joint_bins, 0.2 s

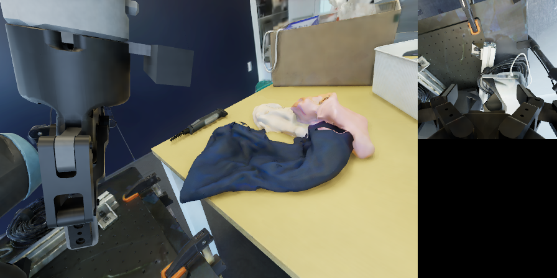R joints -226 -103 123 -91 -103 -33, 257 -154 234, -38 8 -92, -20 -98 0, 85. Camera 303 -361 362, 39 78 -49, 81 -54 -23

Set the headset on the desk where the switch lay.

91 109 144 119 118 91 254
